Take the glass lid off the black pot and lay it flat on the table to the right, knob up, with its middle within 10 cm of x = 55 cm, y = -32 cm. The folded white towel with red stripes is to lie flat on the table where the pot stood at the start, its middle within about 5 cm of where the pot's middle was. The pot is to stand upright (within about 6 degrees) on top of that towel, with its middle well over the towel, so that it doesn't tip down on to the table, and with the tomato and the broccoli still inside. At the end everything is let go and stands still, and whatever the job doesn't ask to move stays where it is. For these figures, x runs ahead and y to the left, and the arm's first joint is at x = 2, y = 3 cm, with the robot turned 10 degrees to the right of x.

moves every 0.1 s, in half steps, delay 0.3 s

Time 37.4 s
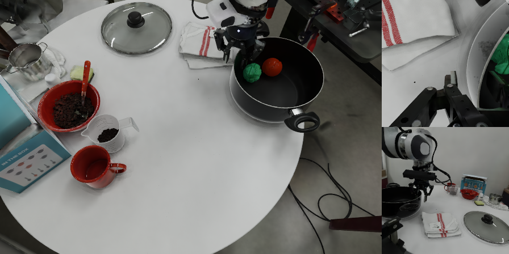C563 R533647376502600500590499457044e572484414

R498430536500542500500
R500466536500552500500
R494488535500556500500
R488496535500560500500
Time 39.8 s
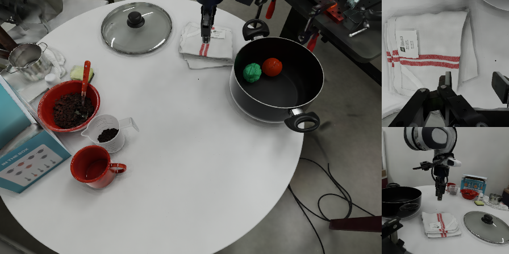C563 R515637393502600500483500401056e574479418

R490526499498506504500
R490524497498506504500
R492522497496506504500
R492522497496506504500
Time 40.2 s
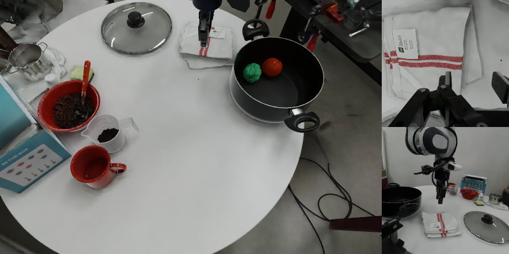C563 R514642394502600501481501402056e571483417

R492516497496506504500
R492510497498504504500
R492504497
R493502495
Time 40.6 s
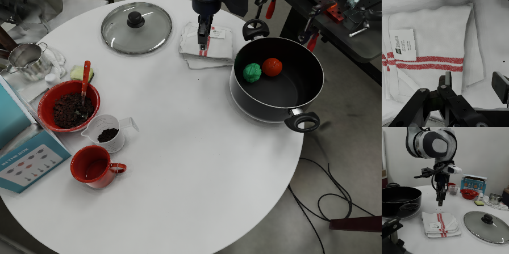C563 R513645394502600501481501402056e569485416

R494500497
R496500496
R498500496
hold
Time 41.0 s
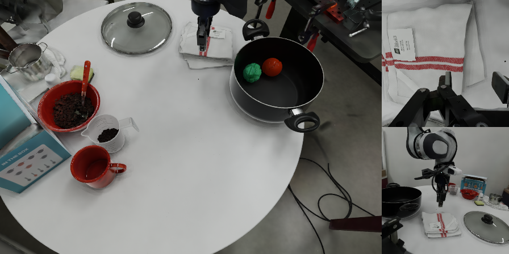C563 R513646394502600501480501402056e569486416

hold
hold
hold
R501498506
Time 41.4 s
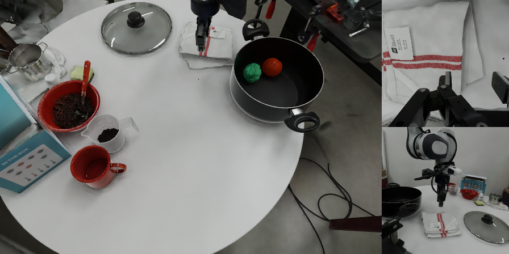C563 R512646394501600500479500402056e569486415

R501498506
R501498506
R500498504
hold
hold
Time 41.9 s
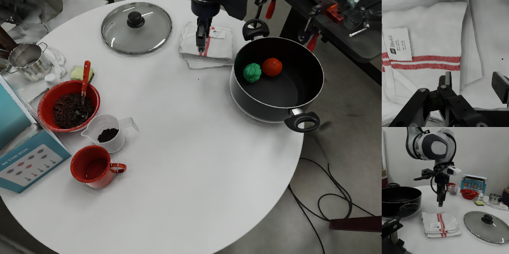C563 R512646393500600500479500402056e569486415

hold
R500516500
R500534502
R500564502
R500584500
R496576496
R491574491
